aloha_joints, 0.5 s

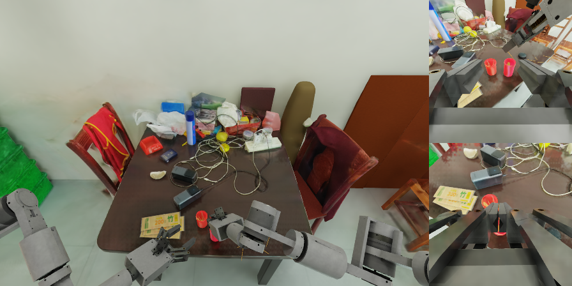R joints 127 -96 -137 -86 -1 79 50, 494 2 138, 58 26 -77, 37 -93 -3, 2. L joints 45 70 41 -109 43 87 -121, 414 104 172, 68 -57 -45, -64 -77 0, 60. Torso joints 88. Base. Camera 105 -1 900, 73 0 -68, -1 -100 0
[0.777, 1.225, 0.709, -1.902, 0.751, 1.520, -2.113, 0.81, 2.222, -1.671, -2.389, -1.493, -0.016, 1.375, 0.867, 0.02, 0.088, 0.000, 0.000, 0.000]

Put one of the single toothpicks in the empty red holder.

[0.777, 1.225, 0.709, -1.902, 0.751, 1.520, -2.113, 0.83, 2.154, -1.655, -2.484, -1.486, -0.181, 1.234, 0.981, 0.01, 0.088, 0.000, 0.000, 0.000]
